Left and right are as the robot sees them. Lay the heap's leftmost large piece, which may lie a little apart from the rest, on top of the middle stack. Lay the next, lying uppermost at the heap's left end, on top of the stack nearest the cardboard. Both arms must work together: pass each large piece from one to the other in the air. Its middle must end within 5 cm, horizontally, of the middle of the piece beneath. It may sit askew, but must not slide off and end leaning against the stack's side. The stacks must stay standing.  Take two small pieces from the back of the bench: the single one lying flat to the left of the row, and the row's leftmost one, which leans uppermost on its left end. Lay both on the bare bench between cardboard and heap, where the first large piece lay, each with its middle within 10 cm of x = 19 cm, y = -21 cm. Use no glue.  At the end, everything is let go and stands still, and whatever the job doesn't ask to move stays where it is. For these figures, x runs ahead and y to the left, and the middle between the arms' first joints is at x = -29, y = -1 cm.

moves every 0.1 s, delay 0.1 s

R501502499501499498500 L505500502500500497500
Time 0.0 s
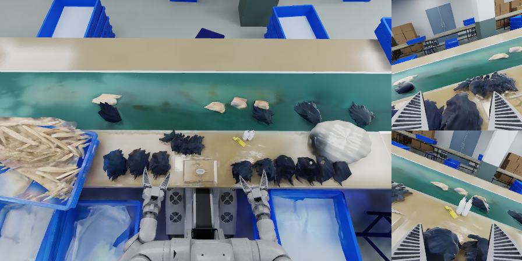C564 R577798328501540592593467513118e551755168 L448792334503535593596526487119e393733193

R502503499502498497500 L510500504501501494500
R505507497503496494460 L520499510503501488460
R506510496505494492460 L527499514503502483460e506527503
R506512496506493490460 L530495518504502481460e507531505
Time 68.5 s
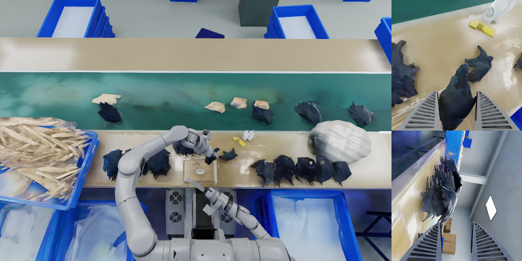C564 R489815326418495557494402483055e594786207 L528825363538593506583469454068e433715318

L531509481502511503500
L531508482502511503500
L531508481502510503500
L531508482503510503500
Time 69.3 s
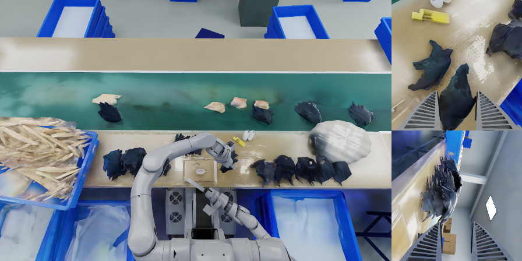C564 R489815326418495557494402483055e594786207 L553830350532595502570478432068e456718321

L518520487
L511522491
L507520496
L504518498
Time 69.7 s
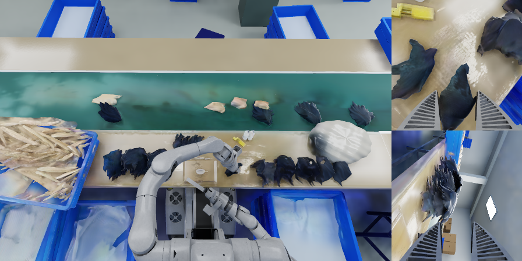C564 R489815326418495557494402483055e594786207 L560837345531595502568479430068e464722320

L501512500
L499509498
L498508498500500501518
L497507498500500501518
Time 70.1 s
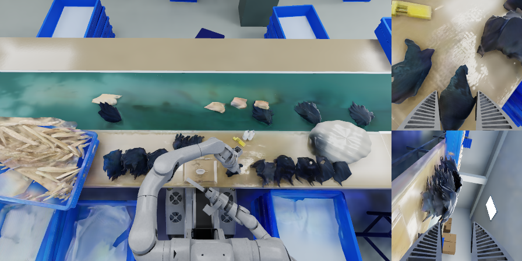C564 R489815326418495557494402483055e594786207 L561839345532595502568479430071e465724319

L498504500500500500512
L499503501
L499502501
hold
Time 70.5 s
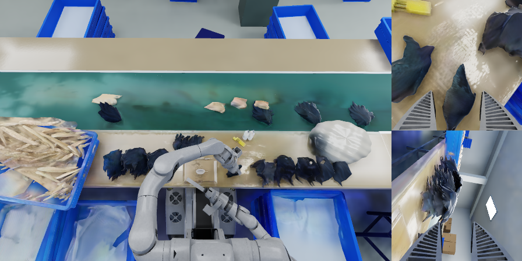C564 R489815326418495557494402483055e594786207 L561840345531595502568479430085e465724319

hold
L499495500
L499490500
L499477500
L498468500
